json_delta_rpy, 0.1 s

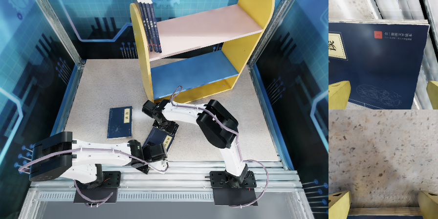R 255 -5 13, 15 -9 -99, -44 -90 1, 69. L 99 72 29, 26 -13 -96, -86 42 -29, 80. Camera -114 0 849, 50 0 -86, 0 -100 -1

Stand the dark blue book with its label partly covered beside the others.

{"right": {"grip": 0.75}, "left": {"position": {"x": 3.2, "y": -1.6, "z": 0.0}, "rotation": {"roll": -0.5, "pitch": -0.9, "yaw": -0.1}}}
